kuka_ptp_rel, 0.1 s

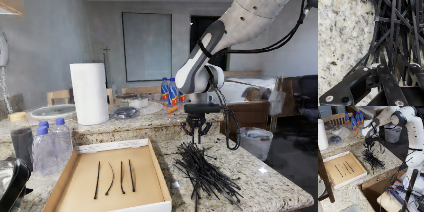R joints 0 19 -4 -119 5 133 23, 564 -27 59, -8 4 -100, 47 88 -1, 22. Camera 9 422 394, 87 -43 -24, -45 -90 -2

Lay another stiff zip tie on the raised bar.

PTP_REL {A1 0.01, A2 0.16, A3 0.03, A4 -0.04, A5 0.02, A6 0.19, A7 0.02}
GRIP(21.5)
